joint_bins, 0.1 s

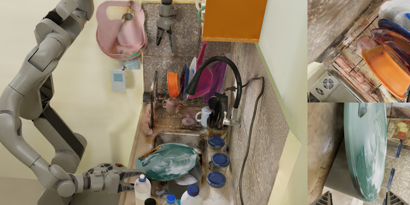R joints -93 -38 16 -86 -83 28 -35, 394 -364 173, 87 41 -27, 14 32 94, 65. L joints -107 -18 -155 -94 104 65 47, 451 236 554, -1 -1 -100, 70 -71 0, 119. Camera 553 -1302 1246, -9 82 -56, 99 11 0

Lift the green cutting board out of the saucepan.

129 128 128 128 128 128 128 138 128 128 128 128 128 128 128 253
